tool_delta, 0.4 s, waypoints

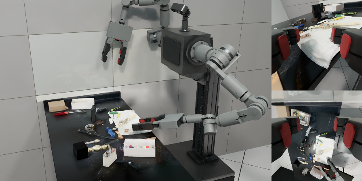R -178 551 2144, -25 96 -12, 90 28 35, 106. L 15 835 1663, -90 27 34, 40 19 90, 106. Camera 870, 0 34 94, 100 0 0

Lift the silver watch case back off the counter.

R502500500500500500500 L496510487500499500501
